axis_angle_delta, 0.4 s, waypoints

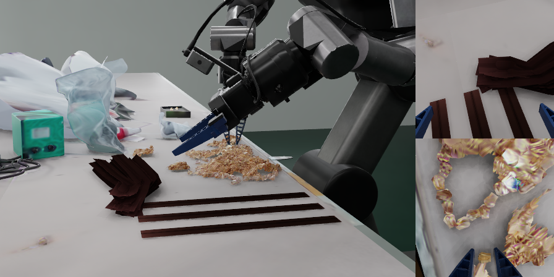R 215 -181 14, 1 8 -100, 99 -11 0, 19. L 434 323 126, 78 -20 -59, -26 -97 -1, 101. Camera 564 1131 311, -20 -96 -21, -98 21 0

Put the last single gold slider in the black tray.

right position: 0.0 0.0 -0.2; rotation: 0.76 -0.18 0.62 0.3; gripper: 0.3
